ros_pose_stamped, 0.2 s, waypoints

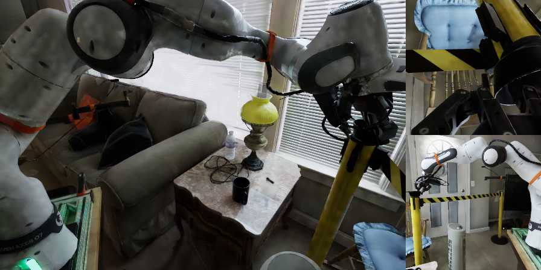R 861 -220 494, 54 -14 -83, 52 83 20, 30. Camera 263 -466 733, 34 83 -45, 92 -39 -1
pose: {position: {x: 0.8614, y: -0.2195, z: 0.4942}, orientation: {x: 0.293, y: 0.911, z: 0.018, w: 0.290}}
gripper: {position: 0.0302}

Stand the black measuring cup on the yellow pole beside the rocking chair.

pose: {position: {x: 0.8545, y: -0.2184, z: 0.5103}, orientation: {x: 0.293, y: 0.911, z: 0.017, w: 0.291}}
gripper: {position: 0.0298}
